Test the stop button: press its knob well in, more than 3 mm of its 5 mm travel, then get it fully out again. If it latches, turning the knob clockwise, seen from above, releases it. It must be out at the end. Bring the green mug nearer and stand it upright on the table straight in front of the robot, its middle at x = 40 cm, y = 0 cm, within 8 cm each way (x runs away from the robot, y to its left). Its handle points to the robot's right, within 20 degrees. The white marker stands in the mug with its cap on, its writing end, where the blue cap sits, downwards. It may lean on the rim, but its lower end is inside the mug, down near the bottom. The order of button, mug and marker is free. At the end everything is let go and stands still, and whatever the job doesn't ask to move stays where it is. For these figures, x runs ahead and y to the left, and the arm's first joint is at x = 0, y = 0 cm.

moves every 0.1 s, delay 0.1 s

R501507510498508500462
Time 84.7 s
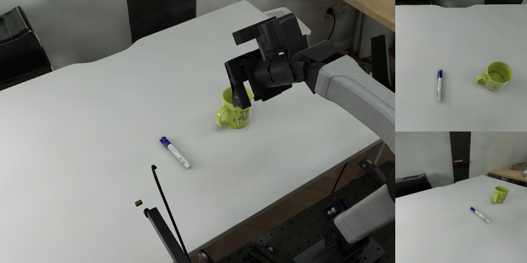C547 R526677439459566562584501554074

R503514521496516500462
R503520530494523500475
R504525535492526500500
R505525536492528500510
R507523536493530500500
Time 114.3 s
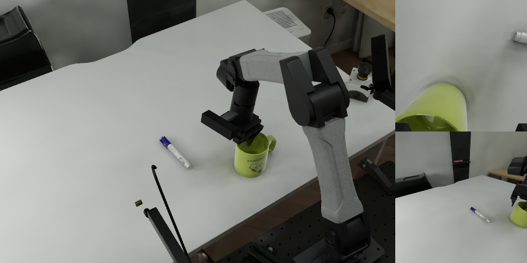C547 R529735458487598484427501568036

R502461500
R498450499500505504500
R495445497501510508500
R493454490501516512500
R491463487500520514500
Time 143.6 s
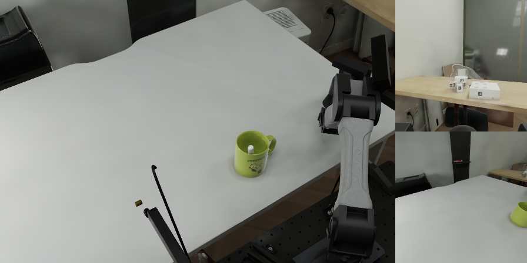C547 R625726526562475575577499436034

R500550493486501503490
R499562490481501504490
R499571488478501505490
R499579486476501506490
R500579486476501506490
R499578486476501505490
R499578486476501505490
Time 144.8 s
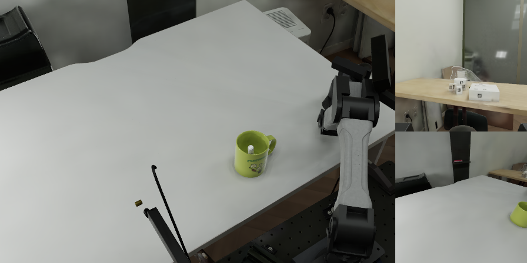C547 R625726526562474574577499436034

R499573487476501505490
R499569487477501505490
R500570487477501505490
R500570487477501505490
R500569488477501505490
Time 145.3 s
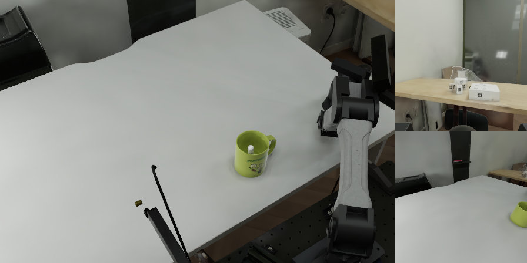C547 R625727525561473574577499436034

R500569488477501506490
R500570488476501506490
R500552492482501505490
R500533496488501503490
R500520498492500503490
R500509500496500502490
R500510500496500502490
R500511500495500502490
R500511500495500502490
R500511500495500502490
R500511500495500502490
R500511500495500502490
R500511500495500502490
R500510500495500502490
R500510500496500502490
R500510500496500502490
R500510500496500502490
R500510500496500502490
R500510500496500502490
R500524498491500503490
R500539496486501504490
R500547493482506505490
R501554490478511506490
R504557487476516507490
R504560485473519508490
R504558484473520508490
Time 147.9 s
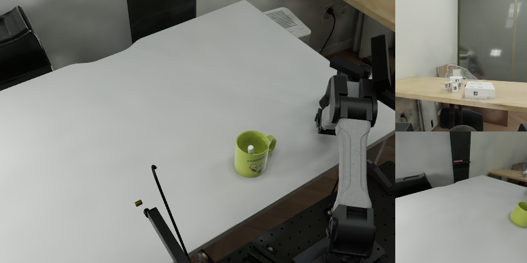C547 R625727525567476570573500431034

R504557484474521508490
R504555483475521508490
R504553483475521507490
R503552483476520507490
R503550482477519507490
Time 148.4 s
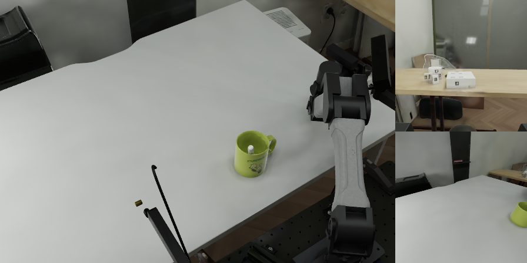C547 R626727526582486556557500418034

R503549482479519505490
R503547482481520503490
R503546482482520501490
R503545482483519501490
R503544482483518500490
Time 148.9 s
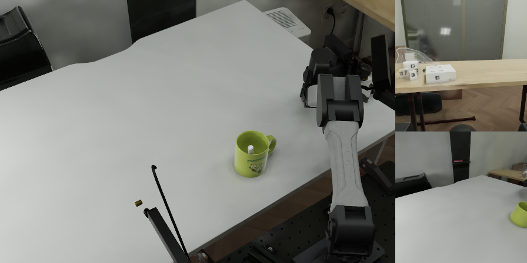C547 R626727525593492536536500407034

R502543483484517500490
R502542483484515500490
R501542483485513500490
R501542483485511501490
R501541483485511501490
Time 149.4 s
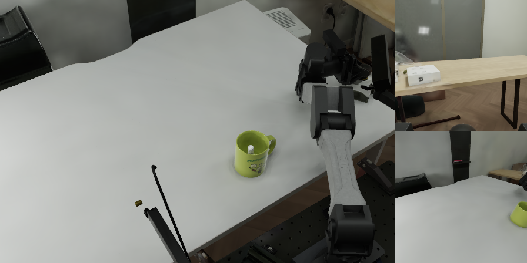C547 R626727525597493521522500402034

R501537485487508501490
R501533486488506501490
R501516491493503500490
R501498494497502500490
R500488497501502499490
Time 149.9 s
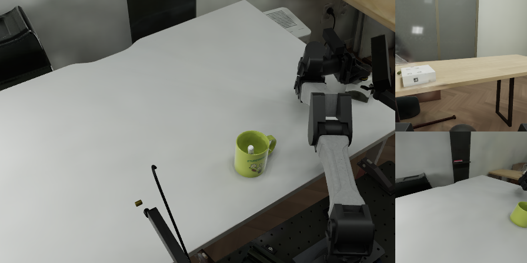C547 R626727525598493519519500402034

R500478500504501499490
R500475501505501499490
R501473501505501499490
R500473501505501499490
R500473501505501499490
R500477500504501499490
R501481499503501499490
R501483499502502499490
R501486498501502499490
R501489497500502499490
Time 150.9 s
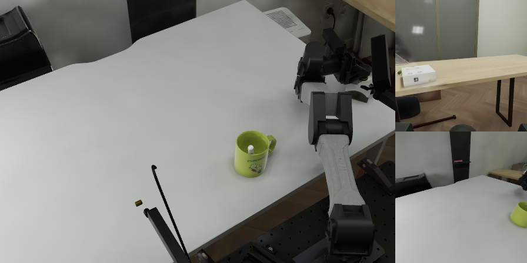C547 R626727525598493519519499402034

R501492497
R500493497499502499490
R500493497
R501492497
R501492497
R501493497
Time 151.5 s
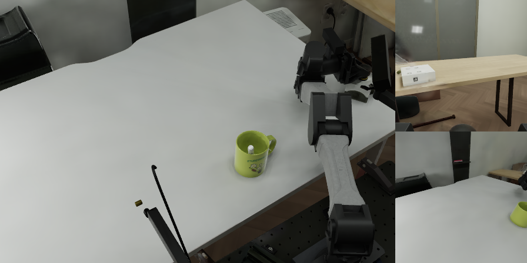C547 R626727525598493518518499402034

R500493497
R501493497
R501493497
R502494498
R502494499
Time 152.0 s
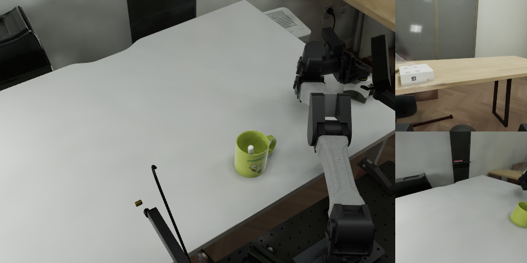C547 R626727525598493518517496402034

R501495500
R501495500503500500490
R501495501503500500490
R501495501
R501496501
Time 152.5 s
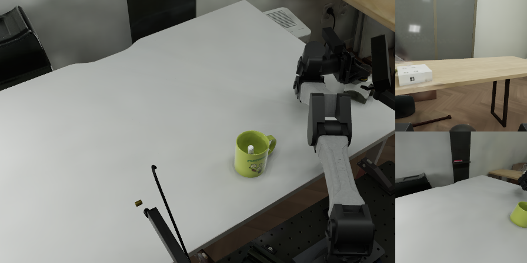C547 R626726524598493517517496401034

R501496501
R501496502
R501496502
R501496502
R501496502
R501496502
R501497502
R501497502
R501498501
hold
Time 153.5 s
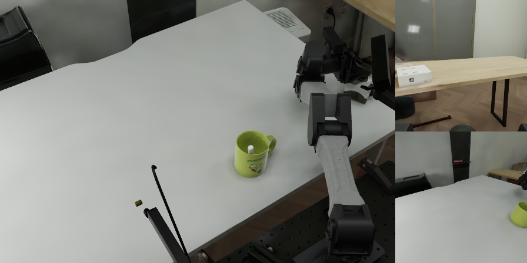C547 R626726524598493516516497401034

hold
hold
R500500501501499500535
R500500501501499500535
R500500501501499500534
R498495502502499500513
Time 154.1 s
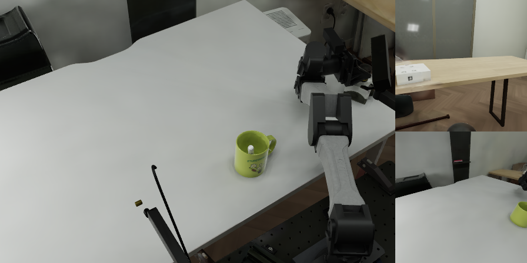C547 R627727523599493516515495401063

R496492504504498500500
R495491504504498500500
R495490504504498500500
R497485504504499500500
R485481502505499500500
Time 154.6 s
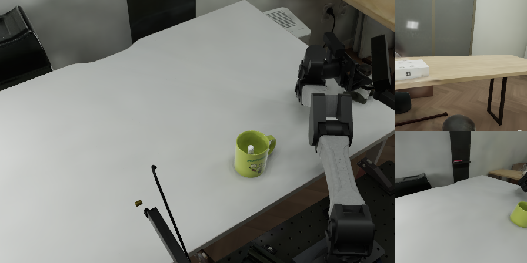C547 R627731523599494516516494401068

R473479499504499500500
R468480497504499500500
R468483495503499501500
R475488492501498502500
R484491489500499504500
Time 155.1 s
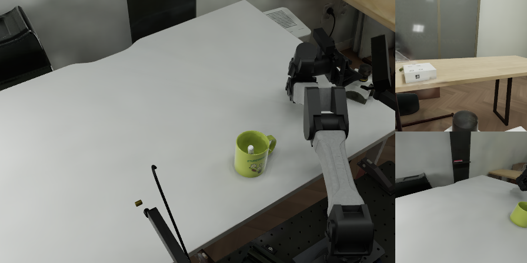C547 R618726523598494520520496402068

R485490489502497505500
R486489490502497506500
R480491489501494507500
R476494491500493507500
R476498493499493506500
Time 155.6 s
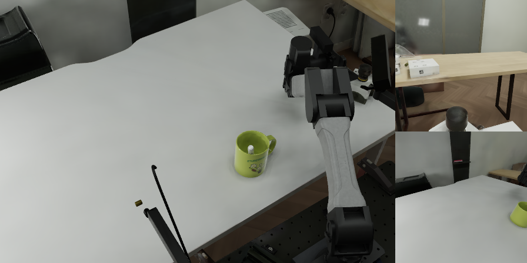C547 R612722518597499525525497403068

R479501496498493506500
R484504495497494505500
R488506493496495504500
R490504493496496503500
R490502494497496503500
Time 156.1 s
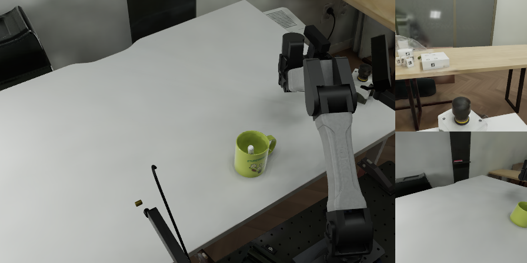C547 R606720516594506533533499406068

R489500495497496503500
R488498496498496503500
R490498496498497502500
R492500497498498501500
R495501497
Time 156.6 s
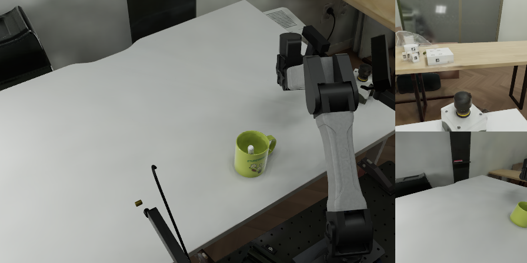C547 R602720515593509537537499407068

R497502497
R498502497
R498501498
R498500498
R498500498
